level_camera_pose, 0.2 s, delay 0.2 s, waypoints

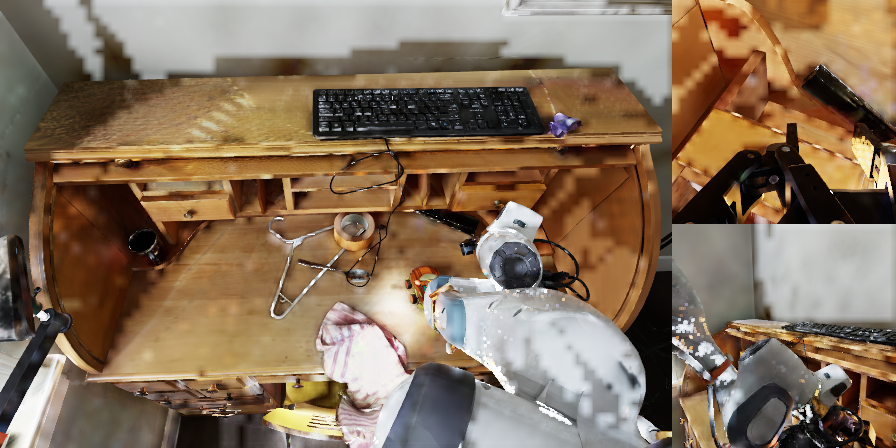R 361 710 453, 30 73 61, -91 41 -4, 45. Camera 1082, 0 82 57, 100 0 0
R590678363530573561409541496045

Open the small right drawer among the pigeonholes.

R599678372532572562410543496045
